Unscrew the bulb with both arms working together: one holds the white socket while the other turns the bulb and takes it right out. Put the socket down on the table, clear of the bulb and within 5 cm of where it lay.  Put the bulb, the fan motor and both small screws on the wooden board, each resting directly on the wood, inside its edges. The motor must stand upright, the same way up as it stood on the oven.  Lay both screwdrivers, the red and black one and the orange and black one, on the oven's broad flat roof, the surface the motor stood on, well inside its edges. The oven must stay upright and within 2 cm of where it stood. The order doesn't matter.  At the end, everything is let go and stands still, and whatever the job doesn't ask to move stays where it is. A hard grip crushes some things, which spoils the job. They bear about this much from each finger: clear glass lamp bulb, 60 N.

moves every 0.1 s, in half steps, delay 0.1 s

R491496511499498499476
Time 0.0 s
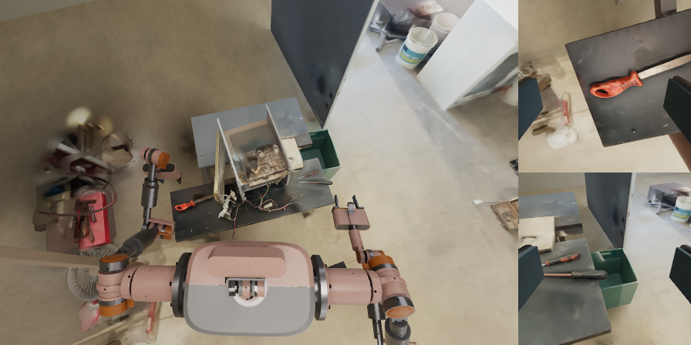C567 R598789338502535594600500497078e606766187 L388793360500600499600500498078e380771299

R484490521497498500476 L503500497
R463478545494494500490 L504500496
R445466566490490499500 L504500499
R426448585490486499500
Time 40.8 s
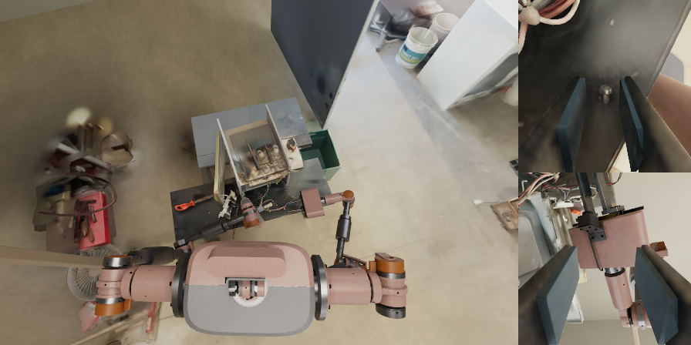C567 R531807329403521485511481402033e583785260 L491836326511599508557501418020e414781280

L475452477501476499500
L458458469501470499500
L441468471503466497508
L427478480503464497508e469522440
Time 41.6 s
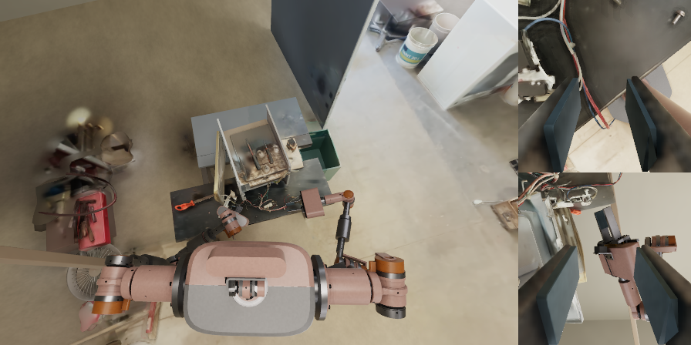C567 R531807329403521485511481402033e583785260 L466823321507598517591501459028e404787263

L378498516503444497500
L380500524503444497500
L390508533503446500500
L401514542503448500500e460500497
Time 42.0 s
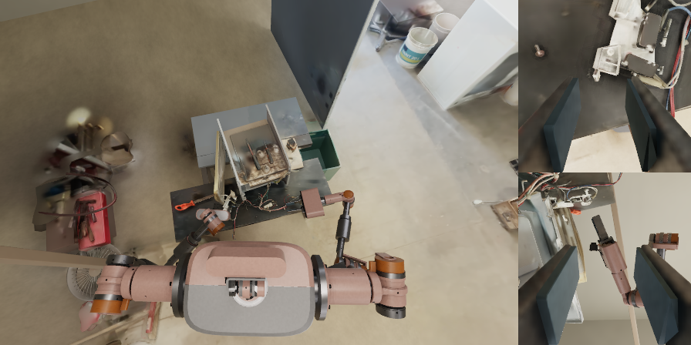C567 R531807329403521485511481402033e583785260 L441823325500598520600500499028e396788254

L425520538503460500500e460498505
L443524531503472500500
L470524518501484499500
L487524507500494500500
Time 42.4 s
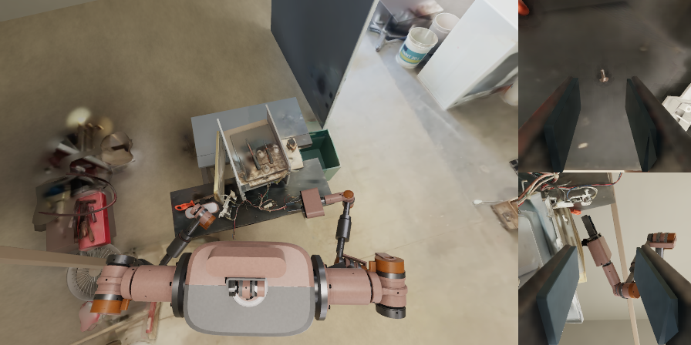C567 R531807329403521485511481402033e583785260 L427826331494597522597500525028e390788253

L497514500
L499506499e486498506
Le487498507
hold
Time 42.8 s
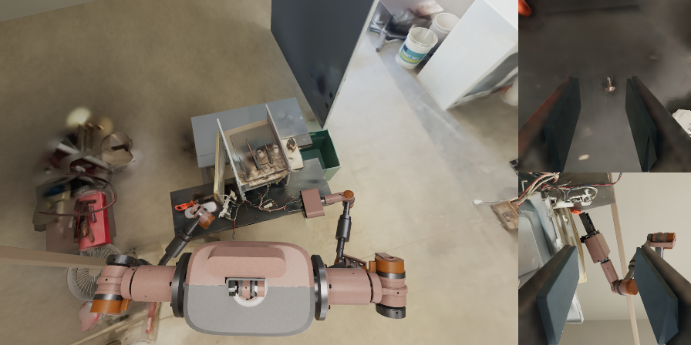C567 R531807329403521485511481402033e583785260 L426829332494597522596500527028e389788252

hold
hold
L503510500
L507520499500498497500
L510536499500498494500
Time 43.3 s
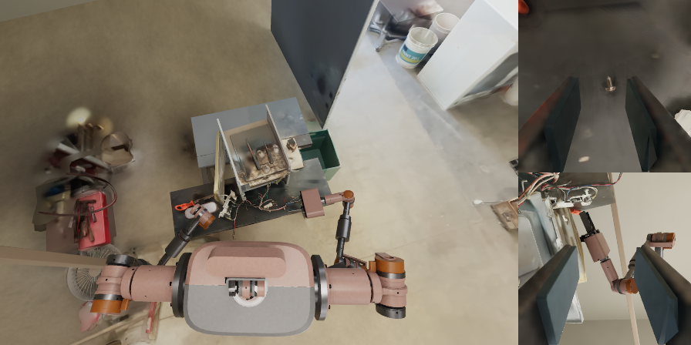C567 R531807329403521485511481402033e583785260 L426830332494597522596500527028e388788252

L511546500501498496500
L506540497
L500528497e480498500
L500514500500500500494e482498507
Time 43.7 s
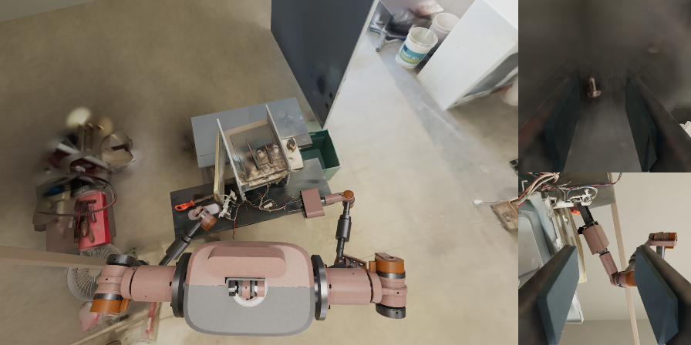C567 R531807329403521485511481402033e583785260 L429838332497597522596497528028e388788250

L497504500500500500494
L500500500500500500488
L501502501500500500488
L504500501500500497490
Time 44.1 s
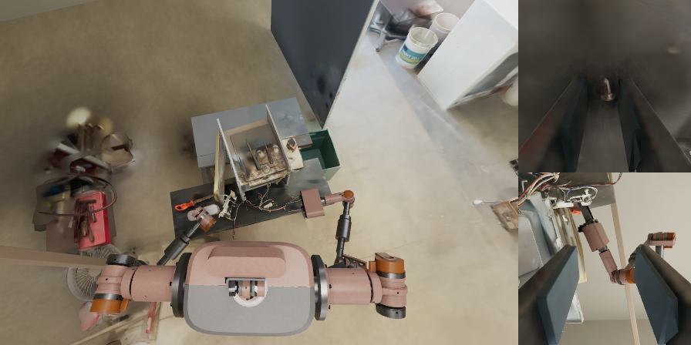C567 R531807329403521485511481402033e583785260 L427839331495597522596498529017e385788250

L504500501500500497491
L504502501501500499493
L513502496500502497495
L504498496499502499495
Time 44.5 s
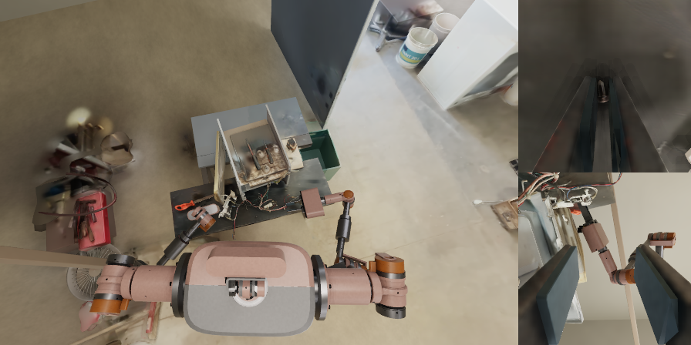C567 R531807329403521485511481402033e583785260 L427839332496597523596497529007e385788250

L500498500500500500495
L500500500500500500504
hold
hold
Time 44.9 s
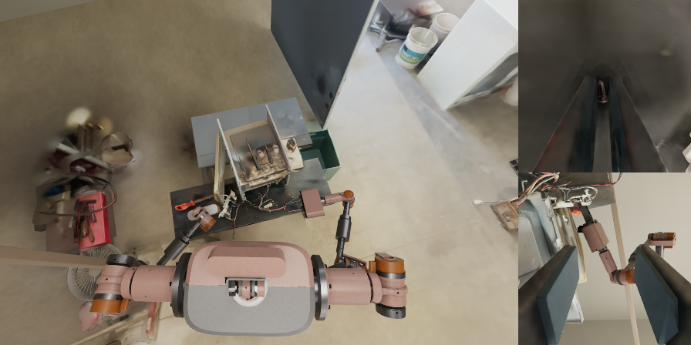C567 R531807329403521485511481402033e583785260 L428839332497597523596497528007e385788250

hold
L500486500
L500472500
L510454493500512500500
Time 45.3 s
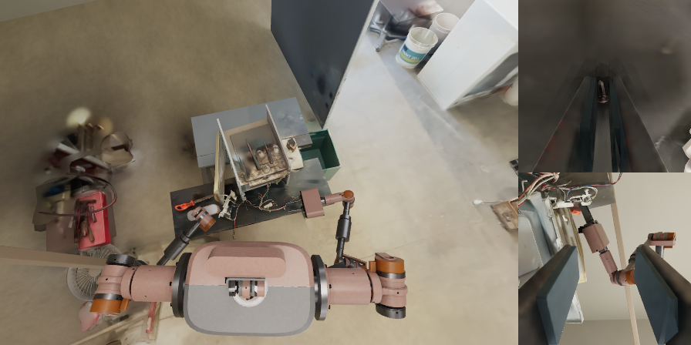C567 R531807329403521485511481402033e583785260 L427837331496597522596497529007e385788250

L520444486499526501500
L538446479499534501500
L551454472499540501500
L571468469499546501500
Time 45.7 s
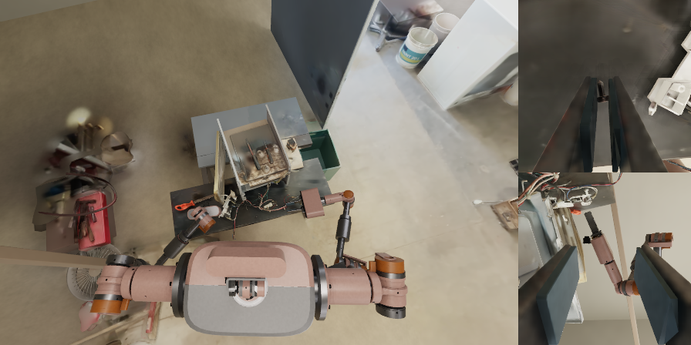C567 R531807329403521485511481402033e583785260 L433827328500598521600498510007e386787254

L582480472497548503500
L596492475496552501500
L606498479496556501500
L591502483497548503500
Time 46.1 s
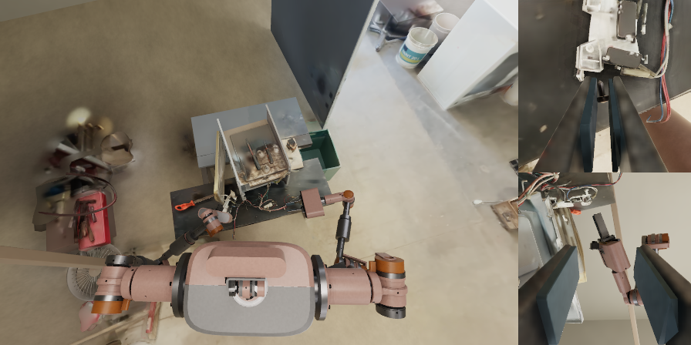C567 R531807329403521485511481402033e583785260 L450824322505598518596500474007e390787261

L574504489499540501500e544496521
L581510493499544501500e551496520
L596516492497548503500
L593528503497550503500
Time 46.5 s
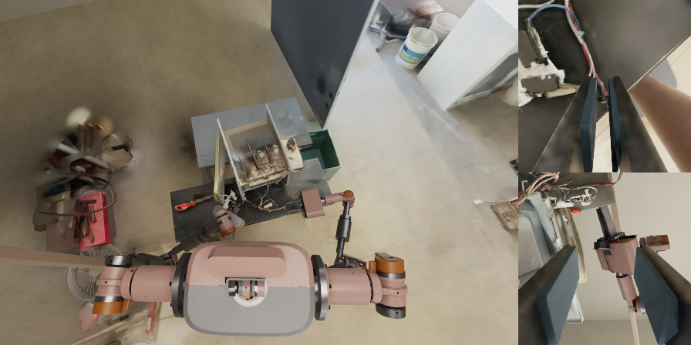C567 R531807329403521485511481402033e583785260 L467826320509599513582500443007e398786268

L583538513497550503500
L555546516497538503500e534488526
L532550513497528503500e523496506
L516542507499512501500
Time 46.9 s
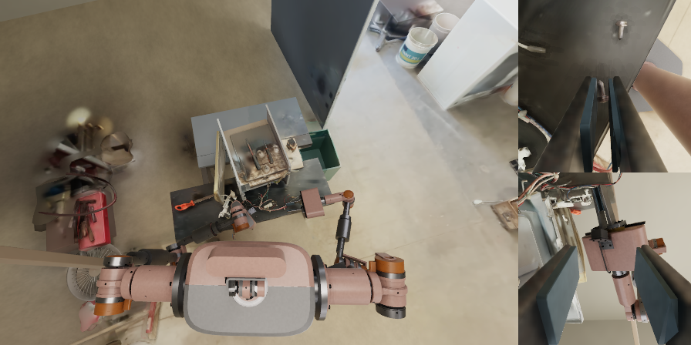C567 R531807329403521485511481402033e583785260 L482833322511599509559500419007e406783277

L504536501
L500520500
L499506499e501504490
Le501502490
